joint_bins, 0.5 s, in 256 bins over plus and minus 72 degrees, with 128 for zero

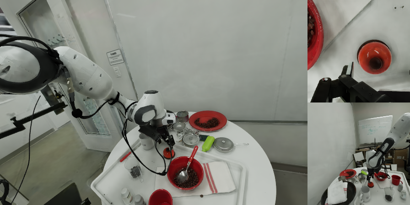R joints 9 44 -9 -105 11 146 -3, 637 7 75, 0 0 -100, 5 100 0, 83. Camera 295 -426 597, 57 72 -39, 69 -68 -24

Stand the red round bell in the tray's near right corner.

126 141 129 137 130 132 127 255
